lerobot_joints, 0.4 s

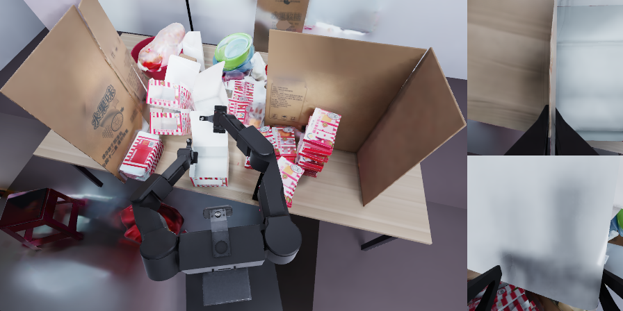R joints -83 0 85 -29 -31 33 45, 724 -36 291, 62 -2 -78, 77 -16 62, 99. L joints 53 -22 -65 69 58 33 -69, 572 155 129, 28 -4 -96, -13 -99 0, 3. Camera -158 -43 1390, 50 -3 -86, -11 -99 -2
{"right_j1.pos": -82.8, "right_j2.pos": 0.2, "right_j3.pos": 85.3, "right_j4.pos": -28.9, "right_j5.pos": -30.8, "right_j6.pos": 33.3, "right_j7.pos": 44.9, "right_grip.pos": 99, "left_j1.pos": 53.3, "left_j2.pos": -21.9, "left_j3.pos": -64.7, "left_j4.pos": 68.8, "left_j5.pos": 58.1, "left_j6.pos": 32.7, "left_j7.pos": -68.7, "left_grip.pos": 3}

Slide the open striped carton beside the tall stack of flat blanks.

{"right_j1.pos": -80.8, "right_j2.pos": 7.0, "right_j3.pos": 82.7, "right_j4.pos": -46.9, "right_j5.pos": -34.4, "right_j6.pos": 28.1, "right_j7.pos": 55.7, "right_grip.pos": 99, "left_j1.pos": 52.8, "left_j2.pos": -21.4, "left_j3.pos": -65.0, "left_j4.pos": 68.0, "left_j5.pos": 58.2, "left_j6.pos": 32.8, "left_j7.pos": -69.0, "left_grip.pos": 0}
